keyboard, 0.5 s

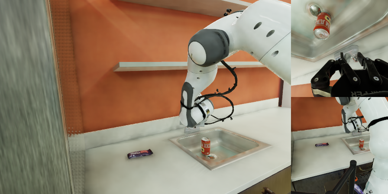R 298 350 937, 20 79 57, -94 0 33, 40. Camera 541, -1 14 99, 100 5 0

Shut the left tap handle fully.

> a46 w30 k1 e9 x1
